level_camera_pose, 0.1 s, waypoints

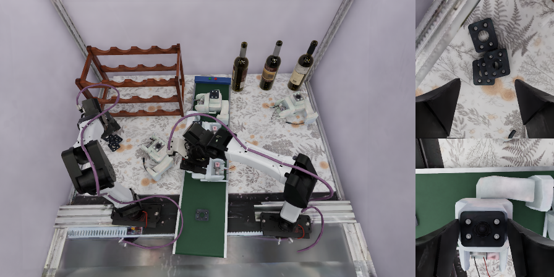R -50 828 345, -50 86 8, 8 -4 100, 63. L -464 895 517, -37 83 41, 75 1 66, 74. Camera 987, 0 88 48, 100 0 0
R488707336450586508508496600063 L384724379463583541575501566074

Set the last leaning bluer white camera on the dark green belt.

R486704337446584510508493599021 L384724379463583542575500566075
